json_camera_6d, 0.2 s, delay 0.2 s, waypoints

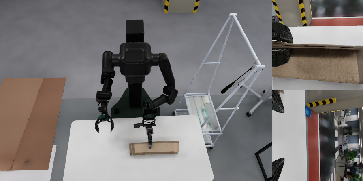R -256 363 1635, 7 94 -34, -100 7 0, 94. L 117 469 1650, 6 100 6, -5 -6 100, 9. Camera 1692, 0 -59 -81
{"right": {"position": [-0.256, 0.363, 1.635], "rotation": [-0.021, -0.337, -0.941, -0.998, 0.070, -0.003], "gripper": 0.094}, "left": {"position": [0.117, 0.469, 1.650], "rotation": [-0.997, 0.063, -0.043, -0.047, -0.057, 0.997], "gripper": 0.009}}

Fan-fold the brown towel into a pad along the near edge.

{"right": {"position": [-0.256, 0.363, 1.635], "rotation": [-0.021, -0.337, -0.941, -0.998, 0.070, -0.003], "gripper": 0.094}, "left": {"position": [0.087, 0.421, 1.686], "rotation": [-0.998, 0.054, -0.041, -0.046, -0.104, 0.993], "gripper": 0.000}}
